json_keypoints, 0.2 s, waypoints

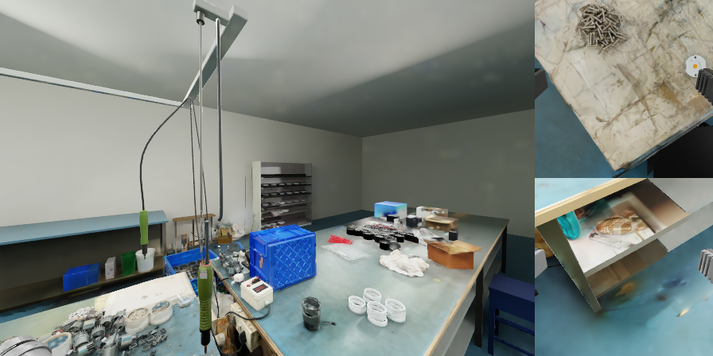R 398 -405 113, 78 -2 -63, -1 -100 1, 92. L 486 393 132, 32 -2 -95, -2 -100 1, 92. Base. Head 0 2. Camera 110 2 707, 100 -1 -3, -1 -100 -1
{"right": {"points": [304.8, -403.3, 188.3, 398.8, -349.2, 112.4, 397.5, -461.2, 113.6]}, "left": {"points": [447.2, 394.9, 245.5, 485.2, 336.8, 132.7, 487.2, 448.8, 131.4]}, "base": [0.0, 0.0, 0.000], "head": [0.000, 0.041]}

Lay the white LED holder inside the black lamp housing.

{"right": {"points": [304.8, -403.6, 188.3, 398.7, -349.2, 112.4, 397.6, -461.1, 113.4]}, "left": {"points": [447.2, 394.7, 245.5, 485.2, 336.8, 132.5, 487.2, 448.8, 131.4]}, "base": [19.8, 5.8, -0.029]}
